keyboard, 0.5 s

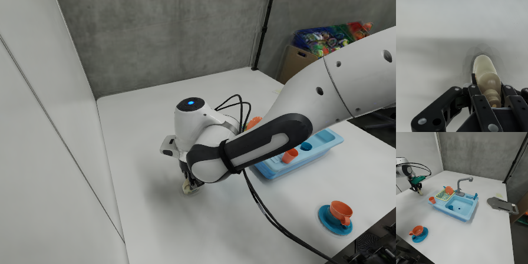R -16 598 401, 0 100 2, 52 2 -85, 26. Camera 640, 1 66 75, 100 -2 0

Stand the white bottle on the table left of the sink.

> a1 r1 z26
